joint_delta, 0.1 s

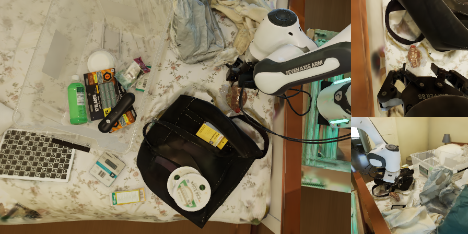R joints 29 6 -32 -157 42 152 45, 372 -3 121, -1 26 -96, 100 5 1, 83. Camera 582 269 1038, 2 -13 -99, -99 -16 0

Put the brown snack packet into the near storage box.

R486604559539659514385504
